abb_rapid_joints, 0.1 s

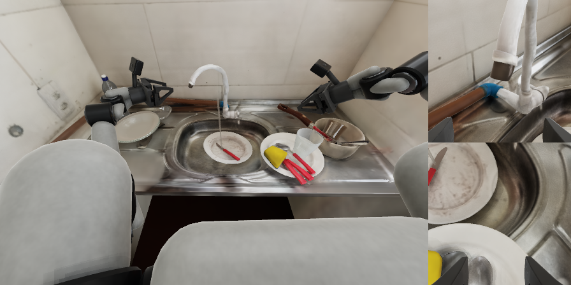R joints -6 78 16 -130 55 48 -40, 529 -246 213, 48 53 -70, 76 -65 3, 32. L joints -7 17 23 -111 12 32 -71, 628 224 234, 62 -78 -11, -78 -62 1, 50. Torso joints 707. Base. Camera 64 62 523, 70 -1 -72, -2 -100 -1
T_ROB_R: MoveAbsJ [-6.0,78.2,15.5,-130.5,55.1,48.5,-39.6], vmax, fine, tool0;
T_ROB_R: g_MoveTo 31.8;
T_ROB_L: MoveAbsJ [-7.4,16.8,23.5,-110.7,11.8,32.0,-70.5], vmax, fine, tool0;
T_ROB_L: g_MoveTo 49.8;
Set_torso [706.9];
Set_base [0.0,0.0,0.0];

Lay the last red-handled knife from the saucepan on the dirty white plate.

T_ROB_R: MoveAbsJ [-0.1,82.9,22.9,-128.4,55.7,44.3,-45.4], vmax, fine, tool0;
T_ROB_R: g_MoveTo 33.4;
T_ROB_L: g_MoveTo 49.2;
